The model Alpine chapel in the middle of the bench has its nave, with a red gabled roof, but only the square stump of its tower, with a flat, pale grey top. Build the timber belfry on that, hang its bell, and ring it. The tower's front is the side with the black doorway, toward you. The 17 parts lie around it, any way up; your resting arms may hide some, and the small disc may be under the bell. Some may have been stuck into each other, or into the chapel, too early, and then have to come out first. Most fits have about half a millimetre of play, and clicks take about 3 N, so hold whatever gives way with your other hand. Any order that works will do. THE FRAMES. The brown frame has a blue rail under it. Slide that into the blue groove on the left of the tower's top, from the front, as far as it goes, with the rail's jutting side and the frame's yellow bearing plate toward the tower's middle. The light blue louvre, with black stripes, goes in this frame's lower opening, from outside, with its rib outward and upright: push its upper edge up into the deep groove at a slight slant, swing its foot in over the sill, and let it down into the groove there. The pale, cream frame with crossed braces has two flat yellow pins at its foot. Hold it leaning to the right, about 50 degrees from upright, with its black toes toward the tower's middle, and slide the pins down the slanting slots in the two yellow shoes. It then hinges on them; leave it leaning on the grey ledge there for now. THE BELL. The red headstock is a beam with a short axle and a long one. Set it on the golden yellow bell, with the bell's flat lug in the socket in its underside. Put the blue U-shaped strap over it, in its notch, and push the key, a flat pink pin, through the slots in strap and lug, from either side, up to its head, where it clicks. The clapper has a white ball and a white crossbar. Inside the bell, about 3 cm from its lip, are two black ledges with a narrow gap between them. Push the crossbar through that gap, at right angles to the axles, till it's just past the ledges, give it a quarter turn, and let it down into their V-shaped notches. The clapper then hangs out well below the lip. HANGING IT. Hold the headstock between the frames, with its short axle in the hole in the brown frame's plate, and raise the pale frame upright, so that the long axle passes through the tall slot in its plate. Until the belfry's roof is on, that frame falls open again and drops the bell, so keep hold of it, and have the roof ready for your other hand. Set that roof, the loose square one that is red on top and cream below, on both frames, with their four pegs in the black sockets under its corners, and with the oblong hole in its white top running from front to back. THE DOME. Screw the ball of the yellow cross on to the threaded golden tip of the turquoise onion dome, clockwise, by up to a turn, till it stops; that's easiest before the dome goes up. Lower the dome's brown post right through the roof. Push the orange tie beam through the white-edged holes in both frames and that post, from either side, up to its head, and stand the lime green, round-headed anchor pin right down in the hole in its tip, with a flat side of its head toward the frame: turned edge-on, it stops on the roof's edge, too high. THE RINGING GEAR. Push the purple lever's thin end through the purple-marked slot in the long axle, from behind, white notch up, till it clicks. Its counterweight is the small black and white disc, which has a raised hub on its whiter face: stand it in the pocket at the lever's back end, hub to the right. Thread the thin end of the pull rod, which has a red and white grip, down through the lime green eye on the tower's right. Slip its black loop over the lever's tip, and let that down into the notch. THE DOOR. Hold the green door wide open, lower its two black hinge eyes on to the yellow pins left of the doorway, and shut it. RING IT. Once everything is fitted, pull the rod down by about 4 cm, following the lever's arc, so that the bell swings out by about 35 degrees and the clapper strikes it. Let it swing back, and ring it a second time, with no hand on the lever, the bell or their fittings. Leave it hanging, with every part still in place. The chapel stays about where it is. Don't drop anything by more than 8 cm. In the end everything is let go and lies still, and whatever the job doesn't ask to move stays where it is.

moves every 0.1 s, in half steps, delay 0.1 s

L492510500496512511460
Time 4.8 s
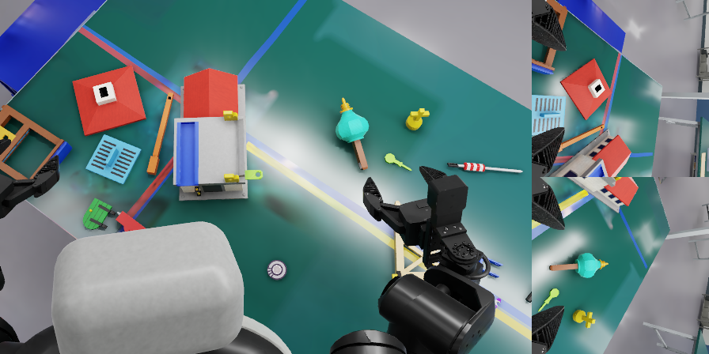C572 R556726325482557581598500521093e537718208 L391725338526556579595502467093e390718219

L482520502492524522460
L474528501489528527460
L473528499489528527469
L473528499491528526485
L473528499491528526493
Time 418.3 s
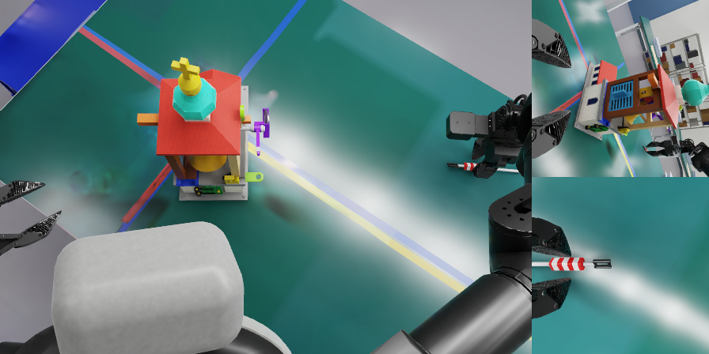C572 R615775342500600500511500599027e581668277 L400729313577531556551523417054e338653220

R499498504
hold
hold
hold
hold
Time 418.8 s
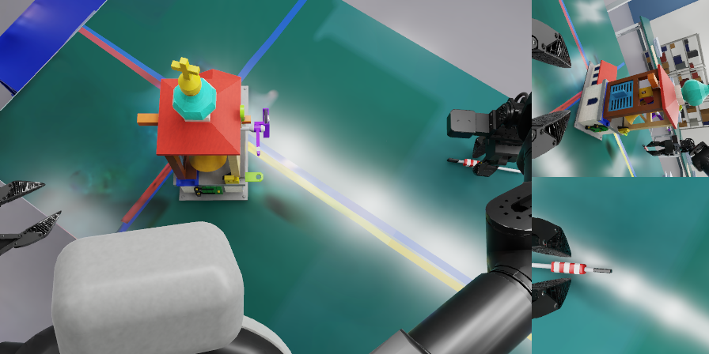C572 R615774343500600500511500599027e581668277 L400729313577531556551523417054e338653220

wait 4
R502504498500508498500
R502510498500514498500
R498508500502512500500
R498504502
hold
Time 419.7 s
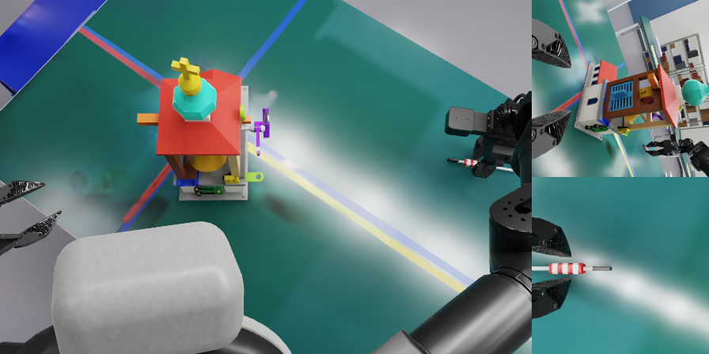C572 R615776342501600500519500598027e581668277 L400729313577531556551523417054e338653220

hold
hold
R500498502500500500474
R500498500500500500474
R502500500500500500481
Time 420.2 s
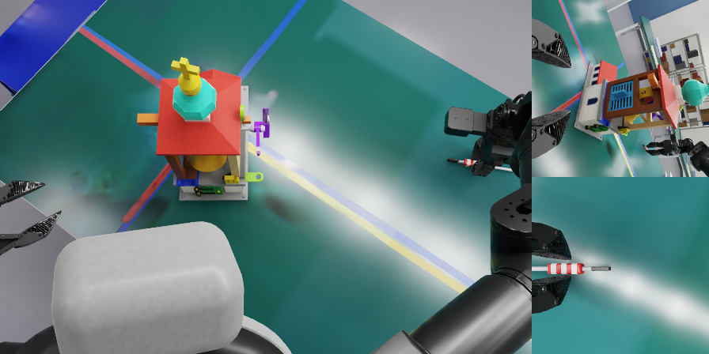C572 R615776342501600500519500598014e581668276 L400729313577531556551523417054e338653220

R500500500500500500488
R502500500500500500488
R500502500500500500488
R500500500
hold
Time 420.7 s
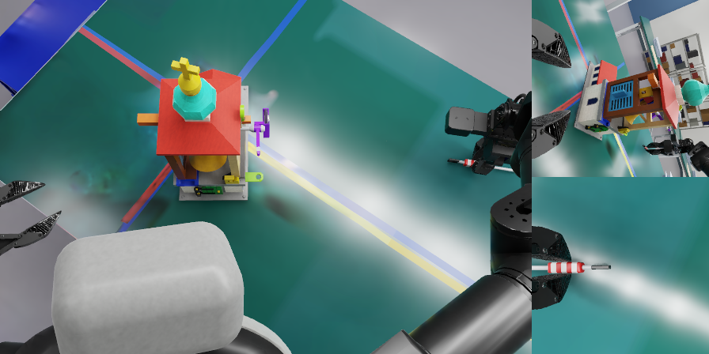C572 R615776342501600500519500598014e582667276 L400729313577531556551523417054e338653220

hold
hold
hold
R496470499501498504490
R489442498501498506490
R467440497503498514490
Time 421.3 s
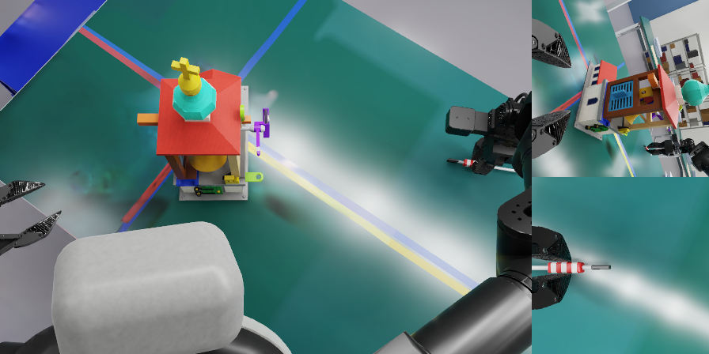C572 R615771342499600500519500598014e584665274 L400729313577531556551523417054e338653220

R438456496505496524490
R431466491503496526490
R435468491503496524490
R431470491505496524490
R431472491505496524490
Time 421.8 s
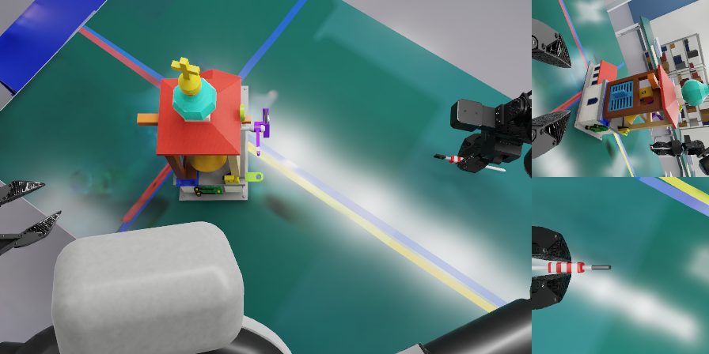C572 R599762340478598503516500599014e591658266 L400729313577531556551523417054e338653220

R433474489503494526490
R431474489503494526490
R434478487503496524490
R432478485503496524490
R430476486503496524490
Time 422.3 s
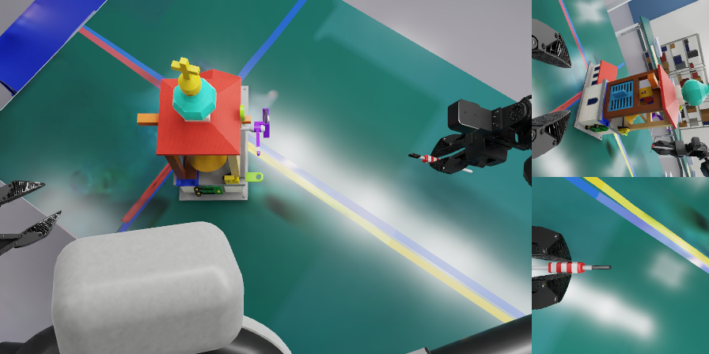C572 R581755338457590506512500599014e594657260 L400729313577531556551523417054e338653220

R432478485503496524490
R432478485503496524490
R431478483503496524490
R432478485503496524490
R432478485503496524490
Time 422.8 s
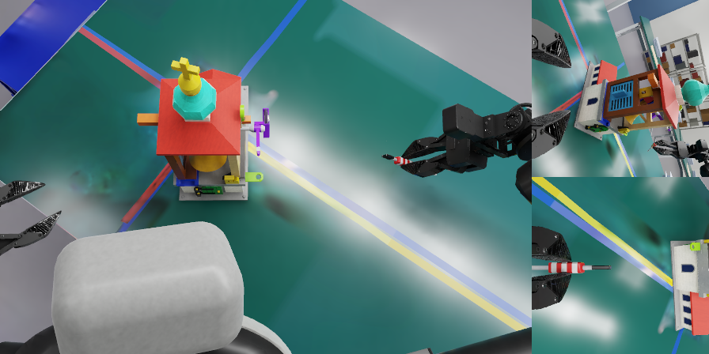C572 R564748335439579507509499600014e595658256 L400729313577531556551523417054e338653220

R430478486503496526490
R432478485503496524490
R434480485503496524490
R432476485503494526490
R434480485503496524490
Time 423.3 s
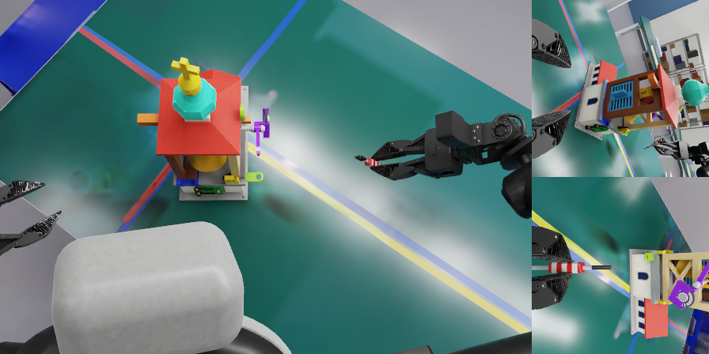C572 R547742332422563507506497600014e596659255 L400729313577531556551523417054e338653220

R430478486503496524490
R428476486503494524490
R432478485503494524490
R430478486503496524490
R429480484501496524490
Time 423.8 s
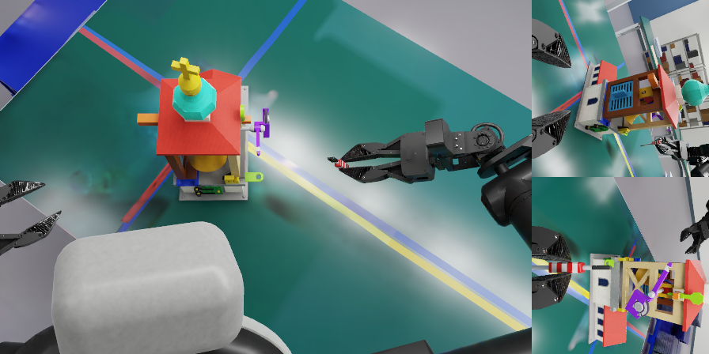C572 R530735329411545506504494600014e594663256 L400729313577531556551523417054e338653220

R429478484501494524490
R430478486503494524490
R430478486503496526490
R430478486503496526490
R430480486503496524490
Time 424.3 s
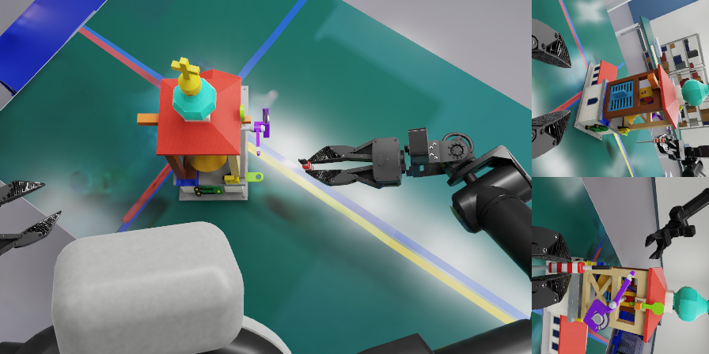C572 R513729326403524503501491600014e592668259 L400729313577531556551523417054e338653220

R432478487502496522490
R440482488502496520490
R457488490501496516490
R465494497500498512490
R472496504500498510490
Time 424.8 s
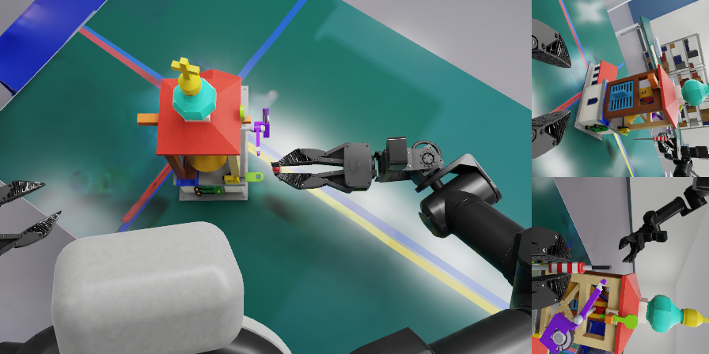C572 R500724324400508501500489599014e588674262 L400729313577531556551523417054e338653220

R474496503500498510490
R478498502502498508490
R482500502
R486500503499500504490
R488500502499500506490
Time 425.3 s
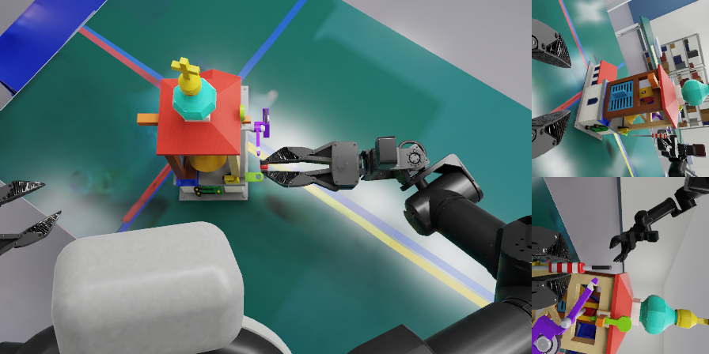C572 R495723325400502500500489599014e585677265 L400729313577531556551523417054e338653220

R486500501
R486500501501498504490
R490498502
R494502499
hold
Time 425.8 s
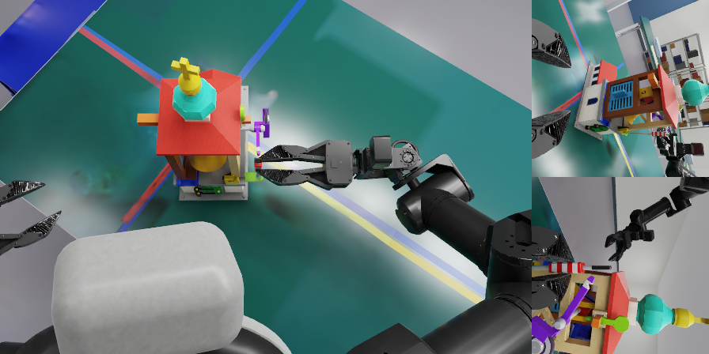C572 R493723326400499500500488599014e583679266 L400729313577531556551523417054e338653220

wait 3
R500502500500496500490
R502504502502494500490
R501506506500496498490
R502506508496498499490
R500506508492498500490
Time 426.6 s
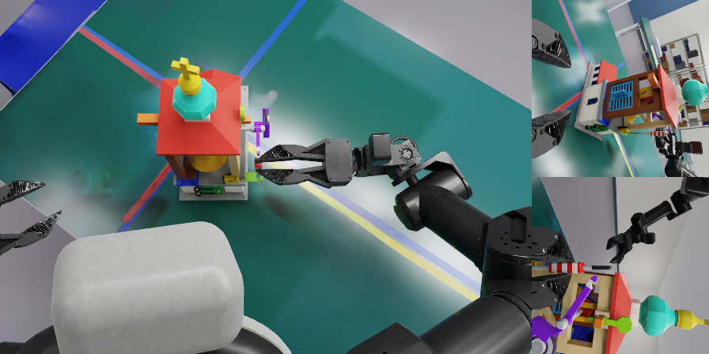C572 R493724326400500497497489599014e582680268 L400729313577531556551523417054e338653220

R500506510490498500490
R500506508492500500490
R500506508494500499490
R500506510492498500490
R500504508492498500490
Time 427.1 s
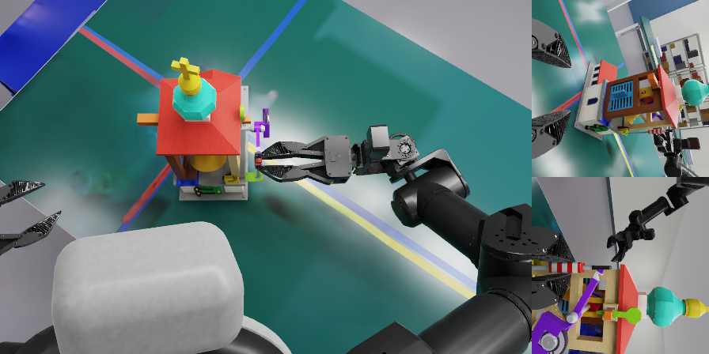C572 R493726329400500496496498600014e581681269 L400729313577531556551523417054e338653220

R500504508492500502490
R502504508492500502490
R499506506492498500490
R501504504
hold
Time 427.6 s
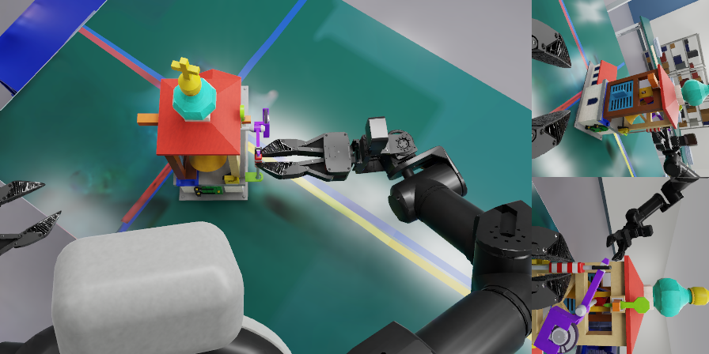C572 R493727330400499496496504600014e580681270 L400729313577531556551523417054e338653220

hold
hold
hold
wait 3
R500504498502500500490
R500508498
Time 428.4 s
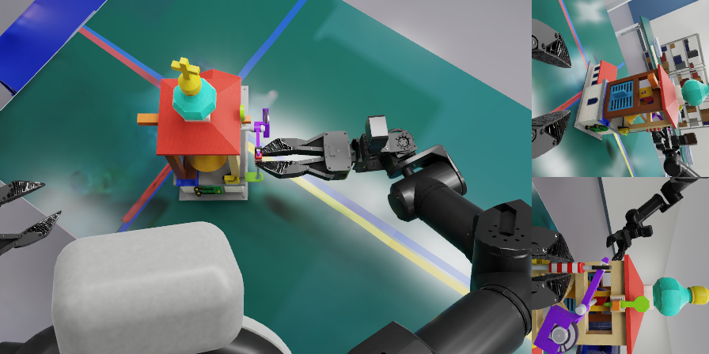C572 R493727330400499496496503600014e579682270 L400729313577531556551523417054e338653220

R499512496504500499490
R499514494
R499514494504500499490
R499514496
R499512496502502500490
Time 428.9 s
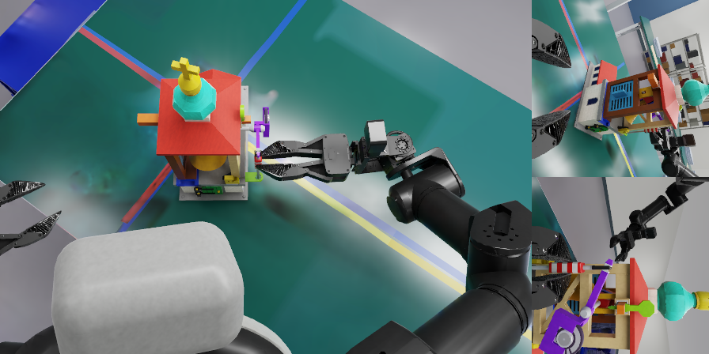C572 R493730330400500496496500600014e578683270 L400729313577531556551523417054e338653220

R499512496502502500490
R499514496504500499490
R499516496
R499512496
R502508498
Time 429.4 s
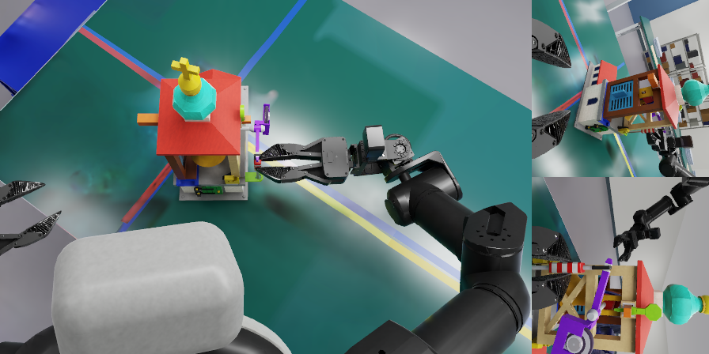C572 R493733329400501496496498600014e577685270 L400729313577531556551523417054e338653220

hold
hold
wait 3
R500500498500500500517
R500500500500500500517
R500500500500500500515
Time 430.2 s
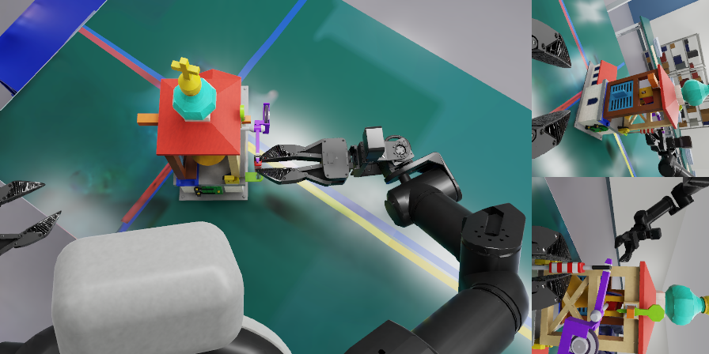C572 R493733329400501496496498600023e577685270 L400729313577531556551523417054e338653220

R500500498500500500507
hold
hold
hold
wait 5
R500500500500500500470
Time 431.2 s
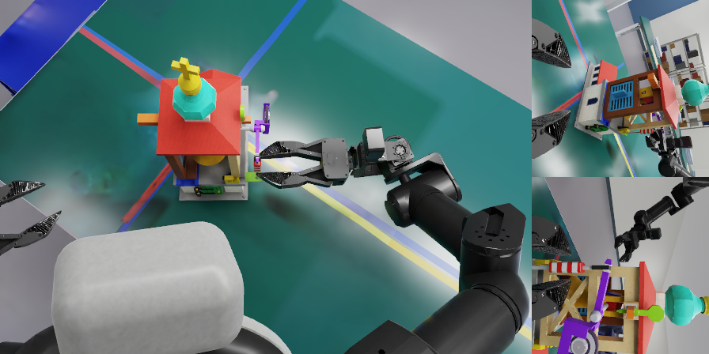C572 R493733329400500496496498600030e577685270 L400729313577531556551523417054e338653220

R500500500500500500470
R500500500500500500479
R500500500500500500487
R500500500500500500487
R500500500500500500487
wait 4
R500522500501500496490
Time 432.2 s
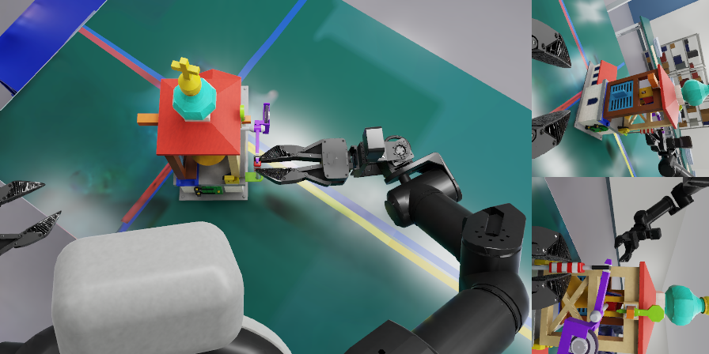C572 R493733329400500496496498600014e576686270 L400729313577531556551523417054e338653220

R498540502501500494490
R498546502499498494490
R498526500
R499520504495500497490
R501520506491500496490
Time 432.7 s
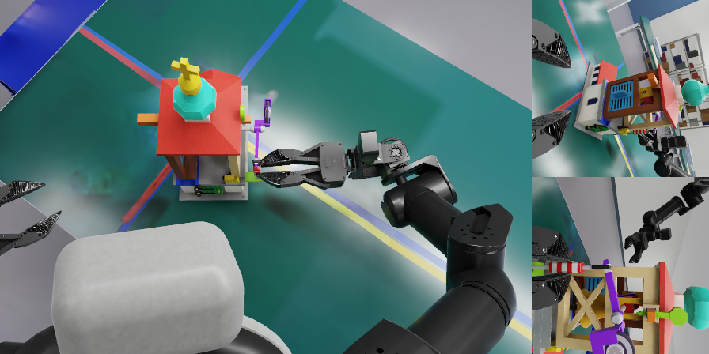C572 R492740329400504495495499600014e573689272 L400729313577531556551523417054e338653220

R499522504491500498490
R499514504494500499490
R498512502491498498490
R501512504487498498490
R501512504487498498490
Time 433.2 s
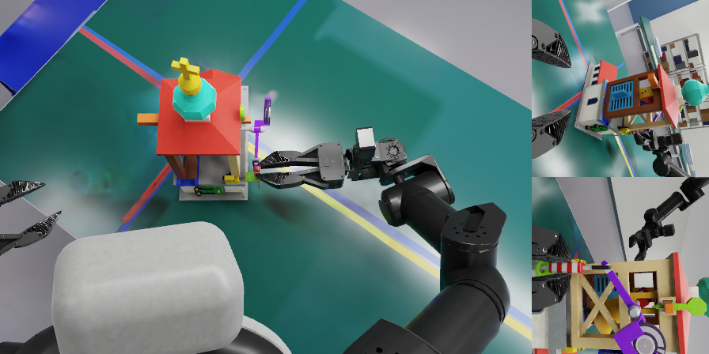C572 R493745330400506494494509599014e571690272 L400729313577531556551523417054e338653220

R499512504487500498490
R499512504487500498490
R499506504492498500490
hold
hold
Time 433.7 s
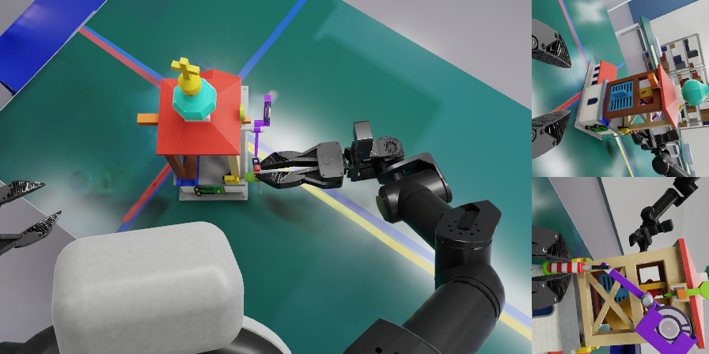C572 R492747330400506493494516599014e570691273 L400729313577531556551523417054e338653220

hold
hold
hold
hold
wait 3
R500488498515502501490
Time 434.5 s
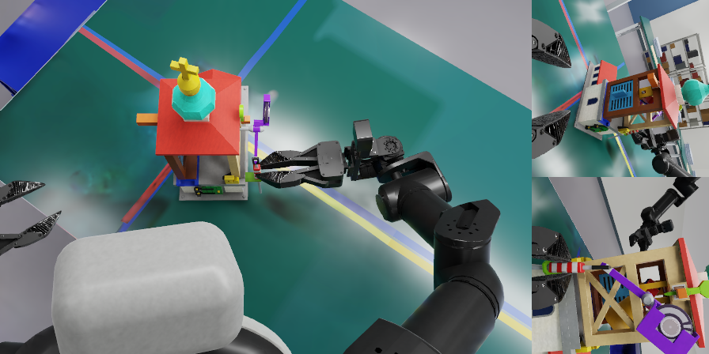C572 R492747330400506493494516599014e570690273 L400729313577531556551523417054e338653220

R501476496529504502490
R502466491525504503490
R502466489517502505490
R500464492511500504490
R501468496507500503490
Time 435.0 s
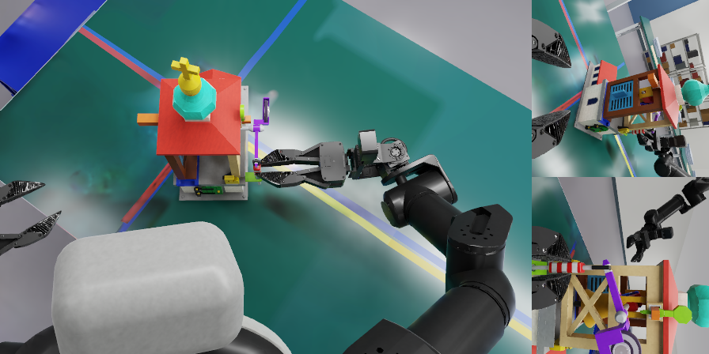C572 R492738329400504496496497600014e574688271 L400729313577531556551523417054e338653220

R502480498
R502492498
hold
hold
R500514500498500498490
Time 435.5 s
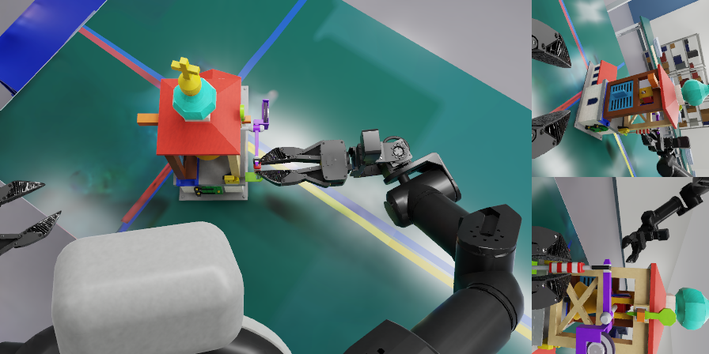C572 R493737329400504496496496600014e575688271 L400729313577531556551523417054e338653220

R498526500
R498532502491500498490
R500528502489500498490
R500524502491500498490
R500518502493500497490
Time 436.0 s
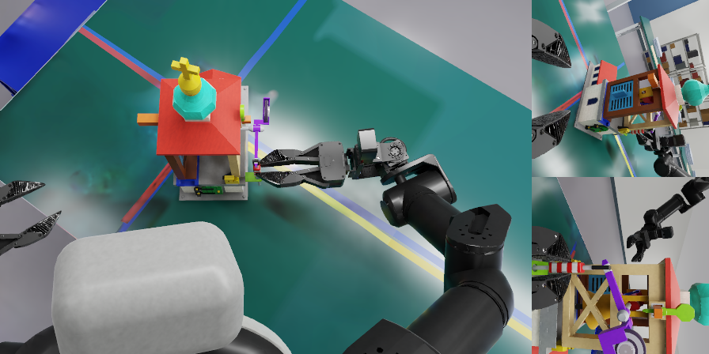C572 R492742330400505495495501600014e572690272 L400729313577531556551523417054e338653220

R500514502489498498490
R500514502487498498490
R500512502487500498490
R500512502487500498490
R500510502487498498490
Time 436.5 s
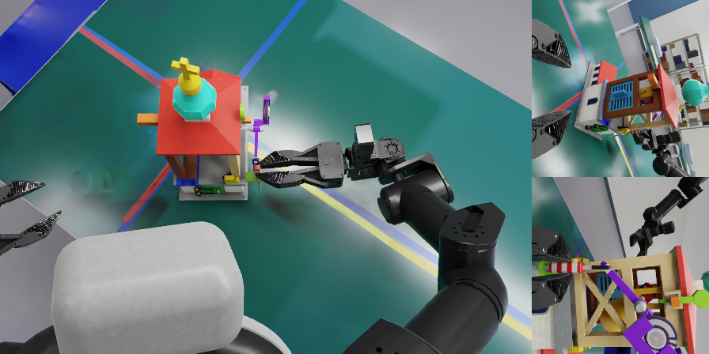C572 R492746330400506494494513599014e570690273 L400729313577531556551523417054e338653220

R500508502492498500490
hold
hold
hold
hold
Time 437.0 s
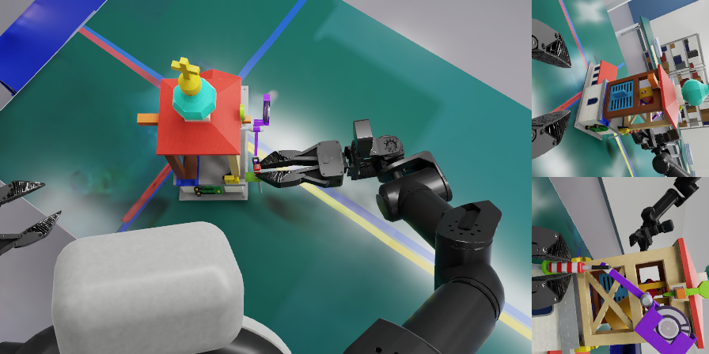C572 R493747330400506493494515599014e570690273 L400729313577531556551523417054e338653220

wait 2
R499488496515502501490
R499476494527502503490
R500466492525502503490
R500464492519502504490
R503450493511500506490
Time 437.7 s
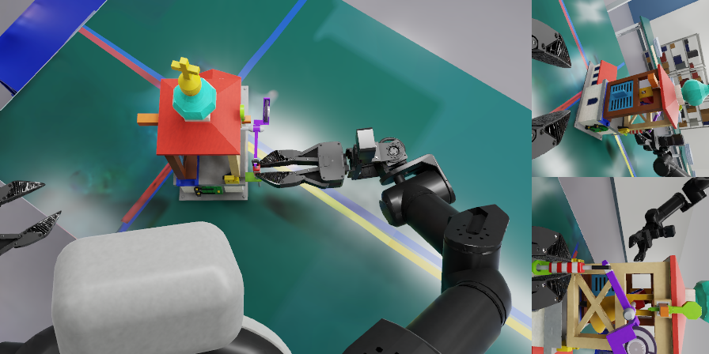C572 R492740329400505496496498600014e573689271 L400729313577531556551523417054e338653220

R502440498503500505490
R502458500
R500482500
hold
hold
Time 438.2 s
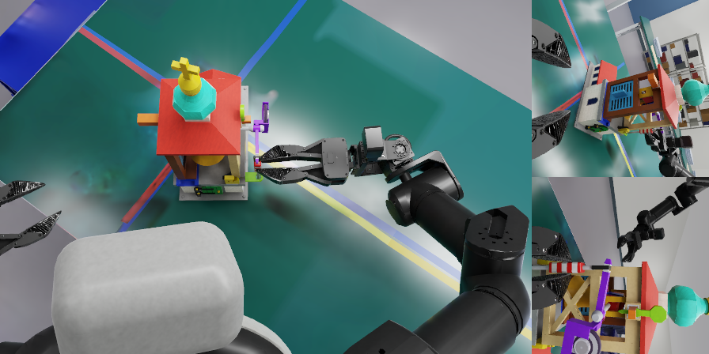C572 R493734329400503496496497600014e577685270 L400729313577531556551523417054e338653220

hold
hold
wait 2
R500500500500500500518
R500500500500500500518
R500500500500500500515
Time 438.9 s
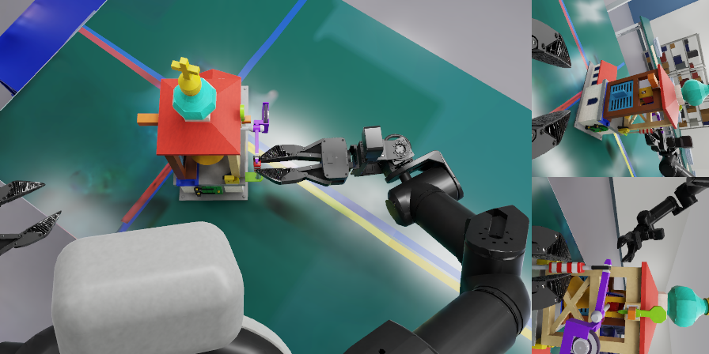C572 R493733329400503496496497600026e577685270 L400729313577531556551523417054e338653220

R500500500500500500506
hold
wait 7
R525500501
R551498502
R573504506500502498531
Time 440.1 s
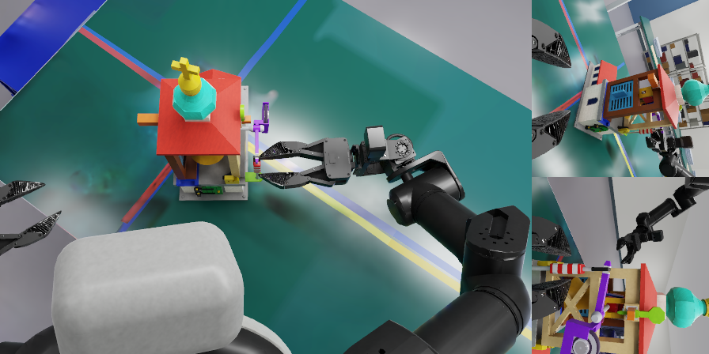C572 R497733329400502495495497600030e577685269 L400729313577531556551523417054e338653220

R575506505500502500531
R560506506500502500524
R560510506500502500509
R562510504
R560512504
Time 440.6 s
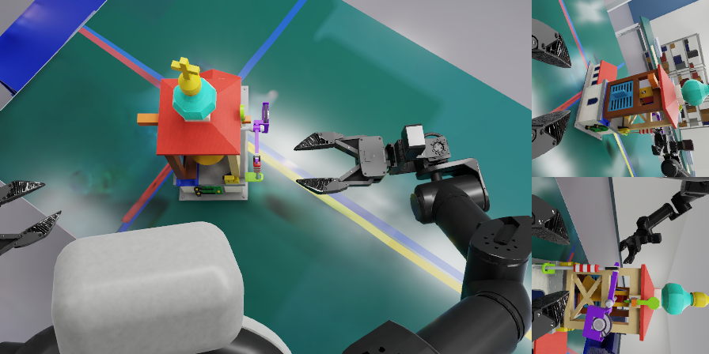C572 R514734330400502495495497600060e578687268 L400729313577531556551523417054e338653220

R533508503
R525506503
R527504501
R531506502
R523506504
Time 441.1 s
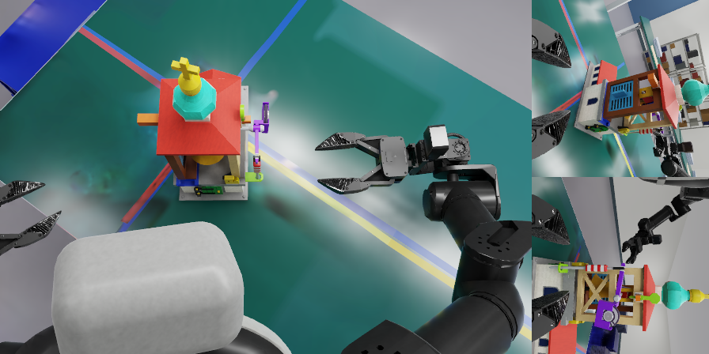C572 R522735330400502496496497600060e576689268 L400729313577531556551523417054e338653220

R517504503
R515504501
R514504499
R512504500
R513502502
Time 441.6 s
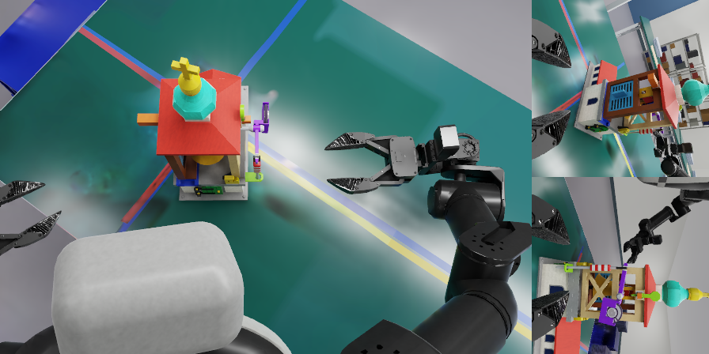C572 R526736330400502496496497600060e574690269 L400729313577531556551523417054e338653220

R511502502
R506502501
R502504500
hold
hold
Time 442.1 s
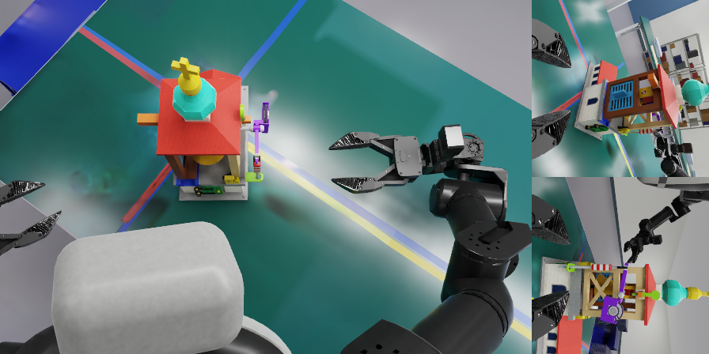C572 R528736331400503496496497600060e573691269 L400729313577531556551523417054e338653220

hold
hold
hold
hold
hold
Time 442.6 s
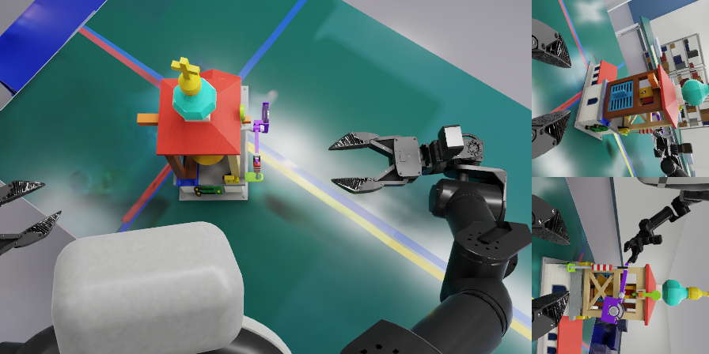C572 R528736330400502496496497600060e573691269 L400729313577531556551523417054e338653220

hold
hold
hold
hold
hold
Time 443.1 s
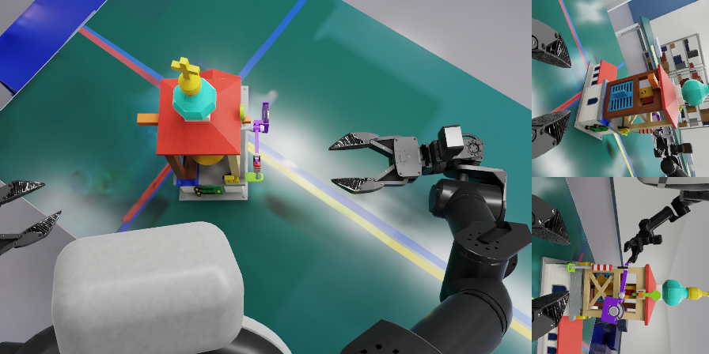C572 R528737330400502496496497600060e573691269 L400729313577531556551523417054e338653220

hold
hold
hold
hold
hold
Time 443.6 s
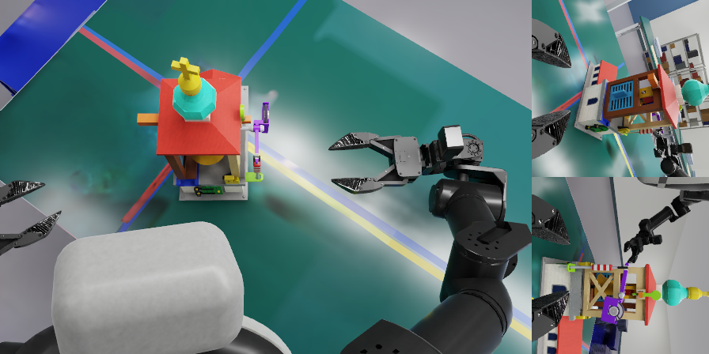C572 R528737330400502496496497600060e573691269 L400729313577531556551523417054e338653220

done
